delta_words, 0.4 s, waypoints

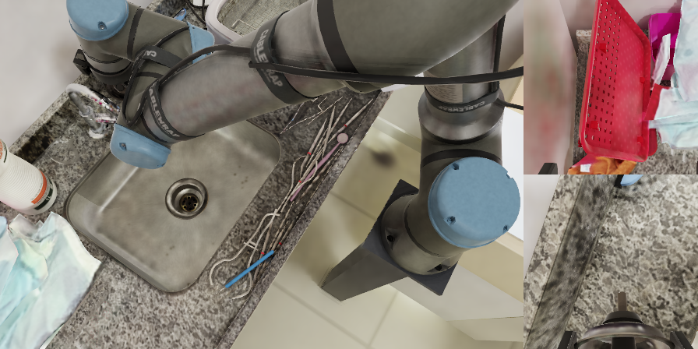R -283 699 465, -22 94 26, 94 27 -21, 63. L -379 336 -182, -42 87 28, 55 0 84, 88. Camera 874, 0 93 36, 100 0 0

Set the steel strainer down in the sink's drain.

R right 104 down 4 near 79 tipnear 10 ccw 4 tipright 2 close 19
